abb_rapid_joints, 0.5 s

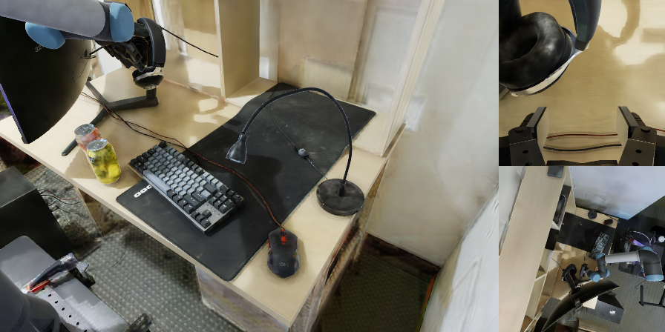R joints -155 -65 92 -141 -102 20, 614 376 227, 44 -3 -90, 3 -100 5, 52. Camera 67 -464 627, 60 46 -65, 59 -81 -2
MoveAbsJ [-155.0,-65.0,92.5,-140.9,-102.5,20.4], vmax, fine, tool0;
g_MoveTo 52.0;

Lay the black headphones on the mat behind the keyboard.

MoveAbsJ [-153.8,-58.4,78.9,-129.1,-109.0,35.4], vmax, fine, tool0;
g_MoveTo 45.0;
